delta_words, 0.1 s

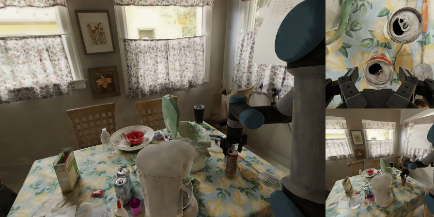R 329 540 725, 0 100 0, 97 0 26, 74. Camera 693, -2 36 93, 100 6 0

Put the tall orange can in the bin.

R down 8 away 1 tipaway 0
